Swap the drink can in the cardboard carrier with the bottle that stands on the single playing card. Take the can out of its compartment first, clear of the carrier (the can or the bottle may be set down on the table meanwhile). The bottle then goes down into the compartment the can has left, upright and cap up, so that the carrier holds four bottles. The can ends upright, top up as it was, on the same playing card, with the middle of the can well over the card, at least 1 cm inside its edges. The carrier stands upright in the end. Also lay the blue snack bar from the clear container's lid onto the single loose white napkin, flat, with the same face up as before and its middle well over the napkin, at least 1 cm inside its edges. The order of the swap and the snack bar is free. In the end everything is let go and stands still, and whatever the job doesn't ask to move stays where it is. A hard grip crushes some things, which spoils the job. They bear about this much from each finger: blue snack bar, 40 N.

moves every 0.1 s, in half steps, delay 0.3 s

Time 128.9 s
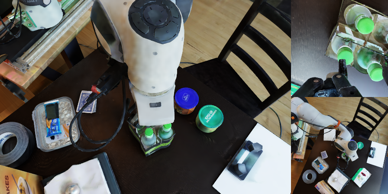C562 R498637306499600502564499577044e435528397

R330530560494548498526
R333530559495548496526
R336528556495546496523
R335528553493544496514
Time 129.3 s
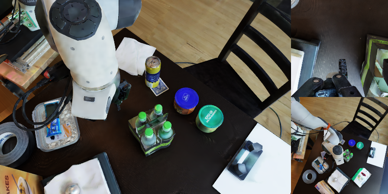C562 R471640311498600502579500561045e424517403

R338526550493540496506
R339524546493538496500
R359520542495528496500
R380516536495520496500
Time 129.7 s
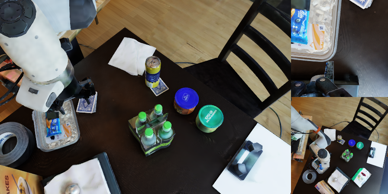C562 R445645317498600503591501542070e413511407

R419508525495512496500
R447504517492504498500
R475500507492500498500
R489498501492500498500
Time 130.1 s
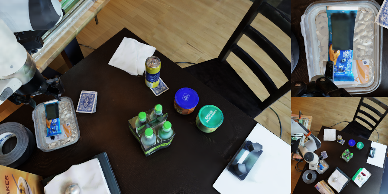C562 R422649324498600504596501529070e405508409

R497496497492500498500
R496496492492500498500
R496496492492500498500
R496496492494500498500
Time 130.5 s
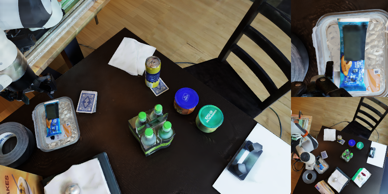C562 R418650326499600503596500527070e402507411

R495498496
R497498497
hold
hold
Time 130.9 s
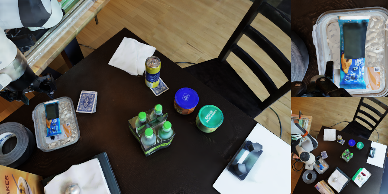C562 R418650325499600502596500527070e401507411

hold
hold
hold
R500512492500500500492
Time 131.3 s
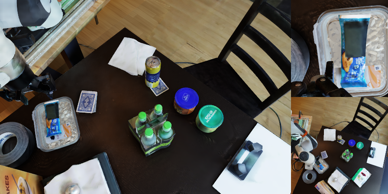C562 R417649325500600501596500527070e401507411

R503524484500500500492
R505552472500500500494
R510578461
R509588463
R508590467
R508578473
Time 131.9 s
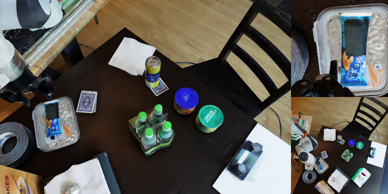C562 R417651324501600500596499528062e402508410

R507564477
R508554480
R510550480
R510556482
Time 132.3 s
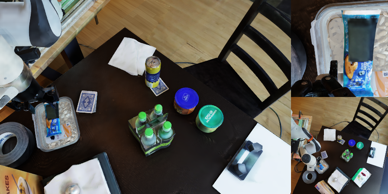C562 R417661322500600500596500528062e410512402

R512564483
R511562485
R509560486
R510546487
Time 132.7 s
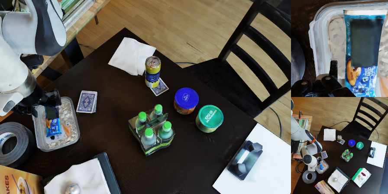C562 R417667322500600500596500528062e413515398

R510534487
R513524485
R513518485
R512518487
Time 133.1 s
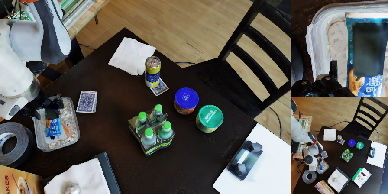C562 R417672322499600500596501529062e416518394

R509516490
R506514495500500500474
R503510499500500500474
R500494500500500500477
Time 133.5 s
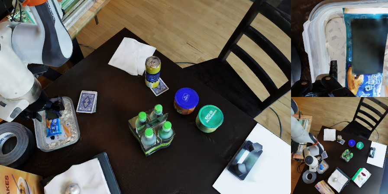C562 R418673320500600500596500528062e417520393

R498478499500500500486
R500458500500500500495
R499442504
R500432508
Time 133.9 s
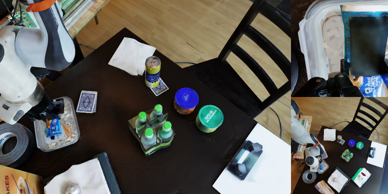C562 R418675320499600500596500528039e418521392

R503430516
R506444523
R504460526
R501474530
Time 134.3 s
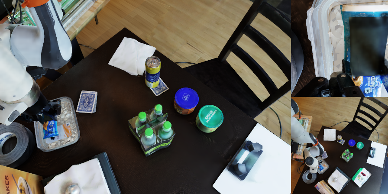C562 R418671317499600499596501528036e417520393

R498480533
R498482533
R499482531
R502482528
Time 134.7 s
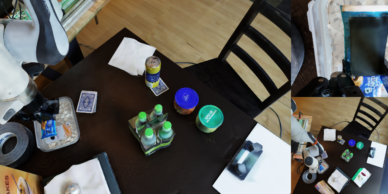C562 R418667316500600498596500528036e416517396

R502486520
R501490511
R499496504
hold
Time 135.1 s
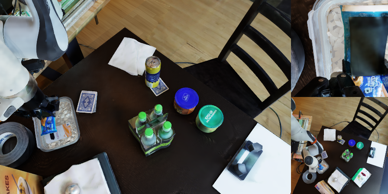C562 R418665319499600500596501528036e415516398

R499504496
R499504496
R499504496
R499504496
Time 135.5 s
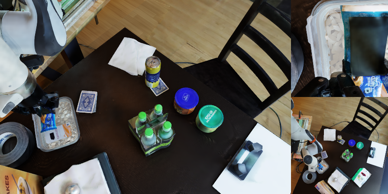C562 R418664320500600501596500528036e414515399

R499504496
R499504496
R499504496
R499504496
R508504507
R516504517
R541506549
R562510578
R585514610496502499500
R600512630494502498500
R604512643493502496500
R605510646494504494500
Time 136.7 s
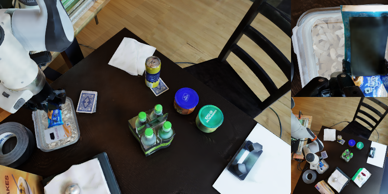C562 R424666326498600502596501528036e416515401

R602510645494504494500
R598508642495504494500
R598510642495506494500
R599512640495506494500
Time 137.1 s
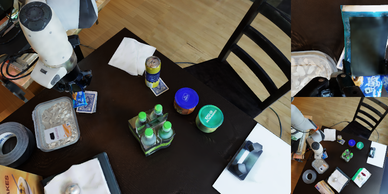C562 R440671347497600502596502528036e419513408

R599514638495508494500
R598518635496508492500
R596526630495506494500
R593536625495506494500
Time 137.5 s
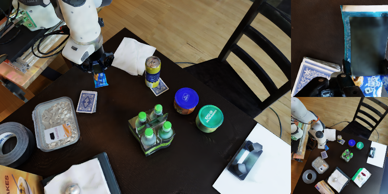C562 R456674369497600502596502528036e424512416

R580546607495506496500
R573554590495506496500
R551560552494506498500
R533564521496506499500
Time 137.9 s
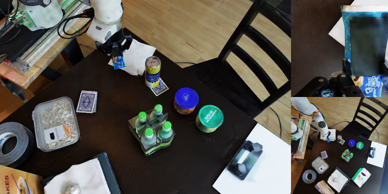C562 R471677390500600502596500527036e430514423

R515558498496506499500
R507552490496506499500
R503538484
R504528487
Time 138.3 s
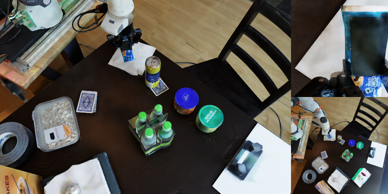C562 R478684402499600501596500527036e438519426

R504520489
R505514489
R505510489
R505506489
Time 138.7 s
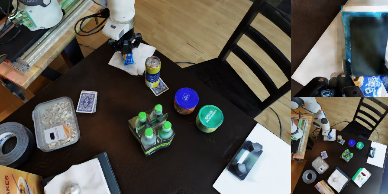C562 R478689401498600500597501525036e443523424

R504504489
R504504489
R503504490
R503504490
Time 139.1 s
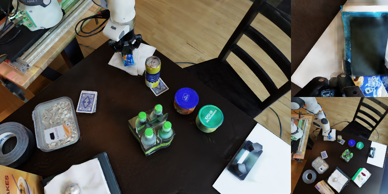C562 R478690401498600501597501525036e444524423

R502504494
R501502496
hold
hold
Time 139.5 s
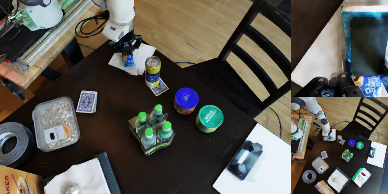C562 R478690400500600500597500524036e445524422

hold
hold
R500498500501500503528
R500498500501500503528
R499498502501500503525
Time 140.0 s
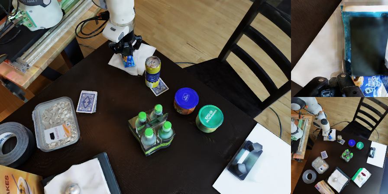C562 R479691400500600500597500524036e445525422

R497498501501500503517
R494486505501500503508
R494476506
R491440510503500505500
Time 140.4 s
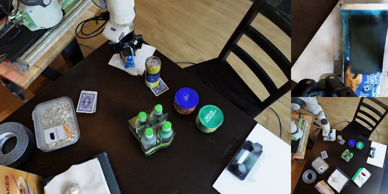C562 R479691400500600499597500524059e445525422

R485406514505500506500
R486362517505500504500
R484332524
R482334530505504497500
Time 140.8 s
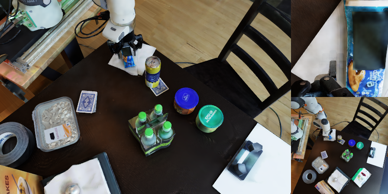C562 R478689398498600499597502525064e443522425

R480350536508504496500
R479390535508504494500
R483422528506504494500
R484454524506504495500
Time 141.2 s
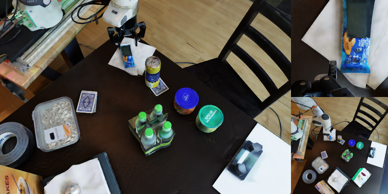C562 R481668396497600497596504526064e426511431

R485478522
R484490518
R486496512
R486496512
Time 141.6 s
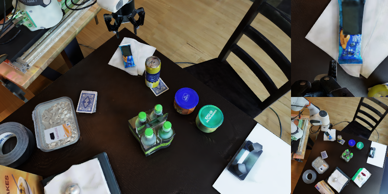C562 R481656398500600500597500525064e409505426

R486496510
R488496511
R493494508
R496494505
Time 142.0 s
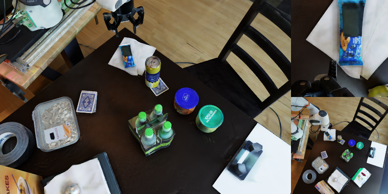C562 R480656399500600500597500525064e407505426

R499496502
hold
hold
hold
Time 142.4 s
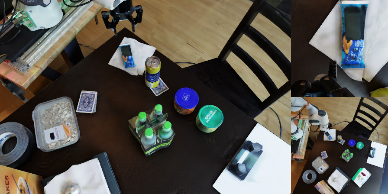C562 R479656400500600500597500524064e405505425

hold
hold
hold
hold
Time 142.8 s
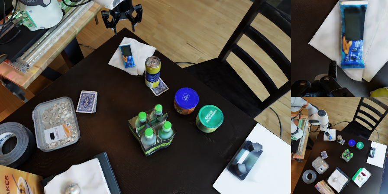C562 R479655400500600501597500524064e405505425

hold
hold
hold
hold
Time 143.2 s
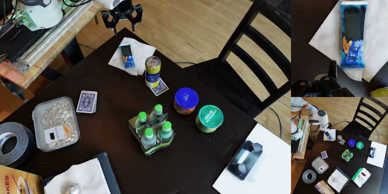C562 R479655400500600501597500524064e405505425

hold
hold
hold
hold
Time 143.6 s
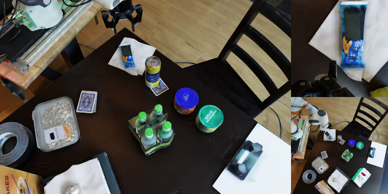C562 R479655400500600501597500524064e405505425

hold
hold
hold
hold
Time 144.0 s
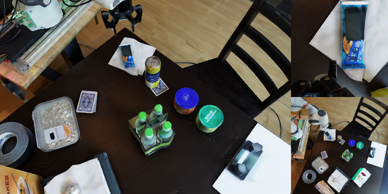C562 R478655400500600501597500524064e405505425

done
